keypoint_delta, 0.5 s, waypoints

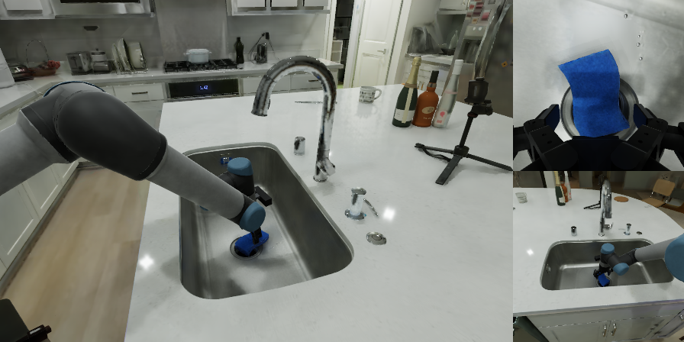R -36 685 763, 7 100 5, 51 0 -86, 85. Camera 487, -1 49 87, 100 2 0

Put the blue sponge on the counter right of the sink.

R504512502500498503504499505
